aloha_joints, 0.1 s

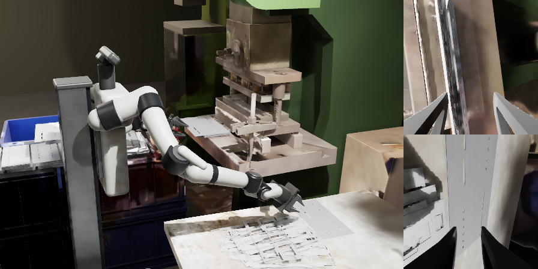R joints -20 53 -23 -78 -32 -1 -20, 584 -419 70, 77 0 -64, 64 -1 77, 25. L joints 37 26 45 -130 -37 -49 -35, 397 290 165, 85 -44 -29, -25 13 -96, 48. Camera -335 -1691 915, 36 87 -34, 92 -38 0
[0.640, 0.459, 0.792, -2.275, -0.651, -0.856, -0.603, 0.53, -0.355, 0.924, -0.409, -1.359, -0.560, -0.021, -0.350, 0.28]

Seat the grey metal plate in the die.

[0.583, 0.467, 0.760, -2.159, -0.677, -0.980, -0.444, 0.32, -0.355, 0.924, -0.409, -1.359, -0.560, -0.021, -0.350, 0.29]
